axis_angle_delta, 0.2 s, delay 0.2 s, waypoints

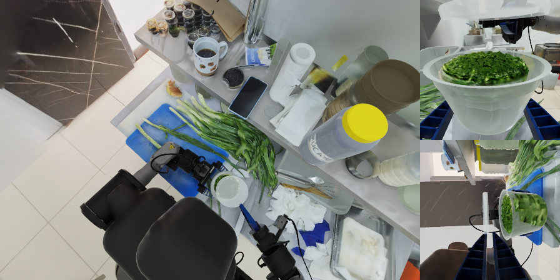R 211 -99 221, 31 95 -5, 0 -5 -100, 9. L 241 -9 114, 6 -100 -7, -100 -6 0, 90. Camera 139 -13 1014, 24 19 -95, 63 -78 0

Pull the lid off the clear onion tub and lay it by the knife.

right position: -0.7 -1.6 1.2; rotation: 1.00 0.08 0.02 1.0; gripper: 0.0
left position: 0.1 0.0 0.1; rotation: 0.19 -0.14 0.97 0.3; gripper: 5.0
